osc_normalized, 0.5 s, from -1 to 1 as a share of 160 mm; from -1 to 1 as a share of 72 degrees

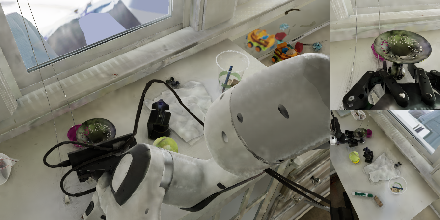R 525 309 33, 91 2 -41, 1 -100 -1, 50. Camera -6 360 744, 62 -26 -74, -39 -92 0

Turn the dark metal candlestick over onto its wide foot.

[0.056, 0.000, -0.024, 0.000, 0.000, 0.000, -0.15]
